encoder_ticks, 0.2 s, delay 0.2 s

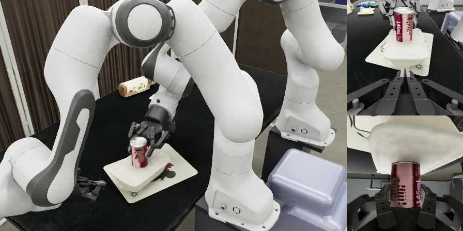R joints 60 28 -7 -124 115 129 -15, 285 331 102, -20 88 -44, -98 -22 0, 51. L joints 33 35 26 -116 -36 86 129, 284 503 80, -2 -86 -50, -100 2 0, 2. Camera -356 947 781, 54 -66 -53, -78 -63 0
2732,2370,1965,639,3359,3515,1877,51,2428,2449,2347,731,1635,3026,3510,2

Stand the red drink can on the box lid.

2730,2358,1964,631,3352,3515,1882,82,2428,2449,2347,731,1635,3026,3510,0
